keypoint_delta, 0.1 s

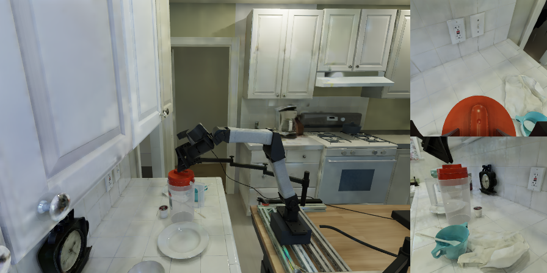R -101 392 896, -74 55 40, 48 0 88, 52. Camera 871, 0 26 97, 100 0 0

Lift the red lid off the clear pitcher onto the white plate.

R492514503501504498506502505
